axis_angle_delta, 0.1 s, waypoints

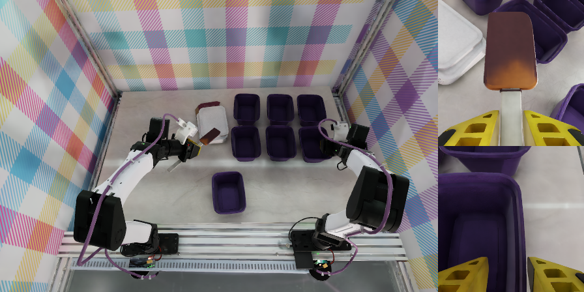R 359 -399 87, 68 1 -73, 0 -100 -1, 31. L 315 132 165, 38 -67 -63, -73 -64 24, 16. Camera -159 26 947, 52 2 -85, -1 -100 -4

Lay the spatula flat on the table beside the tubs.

right position: 0.1 2.6 5.4; rotation: 0.87 -0.50 -0.06 7.2; gripper: 3.2
left position: 7.8 -5.9 7.0; rotation: -0.88 0.18 0.43 23.2; gripper: 0.0
